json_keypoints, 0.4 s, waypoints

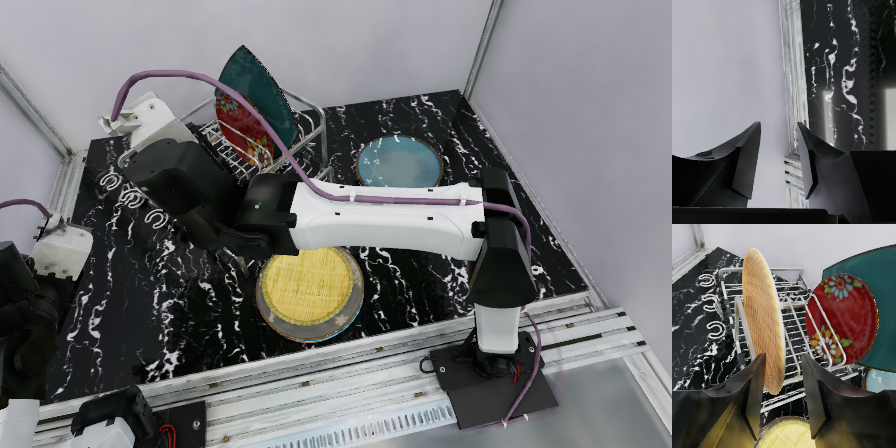R 302 132 312, 94 29 -19, 33 -90 28, 32. L 186 412 200, 72 43 -54, -7 -74 -67, 35. Camera -120 2 716, 56 -11 -82, -20 -98 0
{"right": {"points": [189.1, 97.4, 335.0, 292.9, 155.4, 304.4, 310.4, 108.4, 318.9]}, "left": {"points": [99.2, 360.4, 264.4, 184.1, 391.6, 180.9, 187.8, 432.3, 218.2]}}

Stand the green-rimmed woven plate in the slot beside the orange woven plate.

{"right": {"points": [127.1, 87.5, 367.0, 232.3, 141.4, 336.5, 247.3, 100.0, 349.4]}, "left": {"points": [99.1, 360.5, 264.5, 184.1, 391.4, 180.9, 187.9, 432.3, 218.3]}}
